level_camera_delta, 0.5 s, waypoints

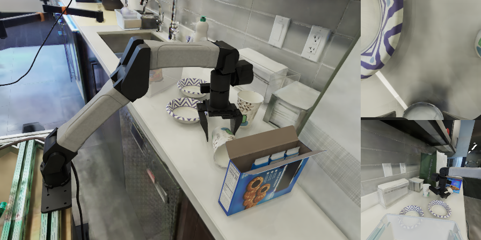R 160 436 562, 12 99 -5, 99 -11 6, 74. Camera 463, 5 56 83, 100 -9 0

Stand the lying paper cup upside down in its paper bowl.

R507498498501499497492
